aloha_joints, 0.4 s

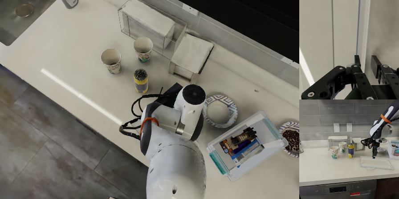R joints 15 21 -9 -125 6 147 119, 557 54 17, 0 0 -100, 88 -48 0, 25. Camera 298 95 959, 31 11 -94, 35 -94 1
[0.254, 0.374, -0.156, -2.187, 0.103, 2.574, 2.086, 0.29]

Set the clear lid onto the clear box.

[0.263, 0.372, -0.162, -2.193, 0.097, 2.576, 2.092, 0.00]
